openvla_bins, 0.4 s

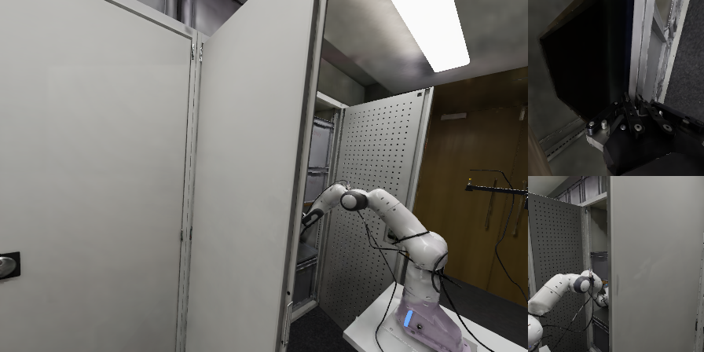R 54 435 1322, -43 71 56, 40 71 -58, 15. Camera 867, 9 -99 -9

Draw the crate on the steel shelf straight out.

128 128 128 128 128 128 0
